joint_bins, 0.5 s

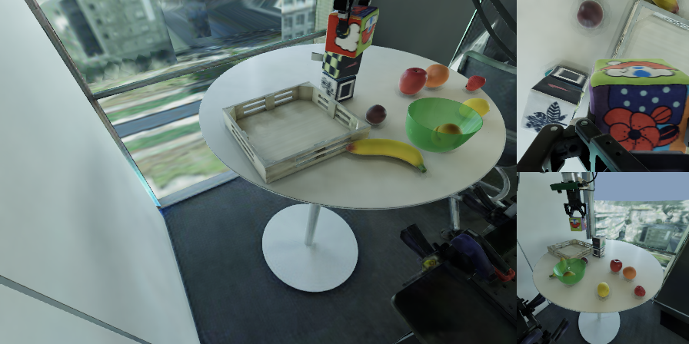R joints 7 12 1 -101 -2 116 -9, 623 88 261, 4 -2 -100, -34 94 -3, 71. Camera 162 535 449, 63 -26 -73, -45 -89 -7

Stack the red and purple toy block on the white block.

120 156 121 167 131 117 142 90
